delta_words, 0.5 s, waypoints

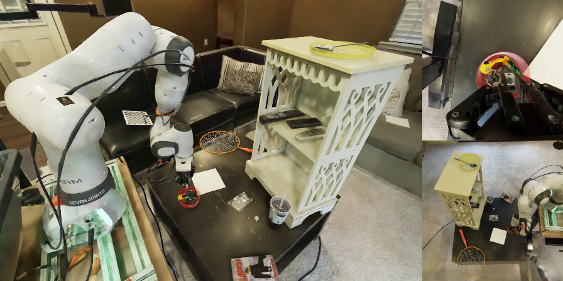R -137 787 722, -4 100 0, 65 3 76, 15. Camera 900, -1 58 81, 100 1 0

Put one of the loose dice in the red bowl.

R left 13 down 30 away 11 cw 7 tipright 2 close 15
